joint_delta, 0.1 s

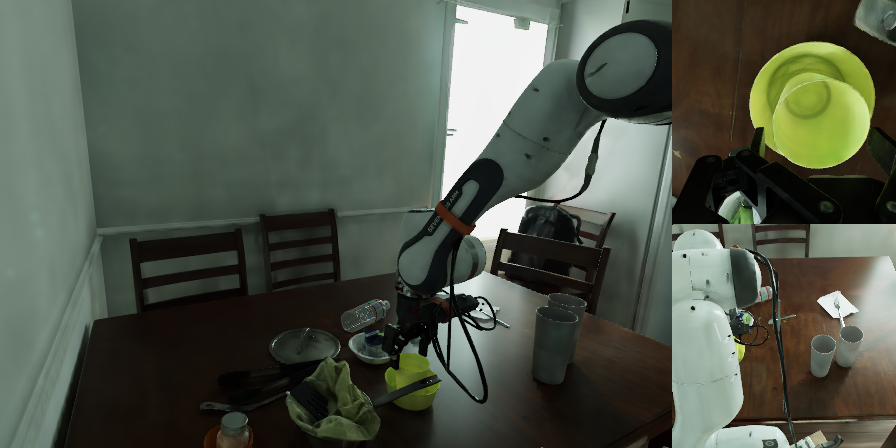R joints -20 27 4 -124 -2 153 1, 546 -160 81, 1 0 -100, 26 96 0, 89. Camera 202 573 563, 59 -78 -21, -79 -61 3

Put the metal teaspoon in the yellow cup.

R492419496496509417505495
